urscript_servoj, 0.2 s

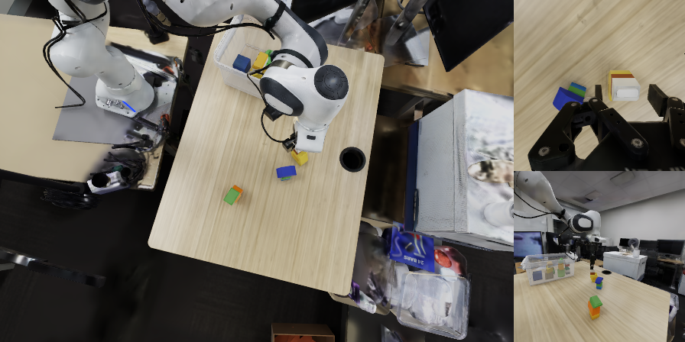R joints 3 27 -22 -99 13 123 23, 630 -178 113, -2 0 -100, 71 70 -1, 60. Camera 531 -458 876, -3 22 -98, 99 12 0
servoj([0.0559, 0.4632, -0.3807, -1.7341, 0.2209, 2.1507, 0.3968])
rq_move(81)

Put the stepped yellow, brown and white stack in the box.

servoj([0.0443, 0.5150, -0.3692, -1.7299, 0.2391, 2.2133, 0.3835])
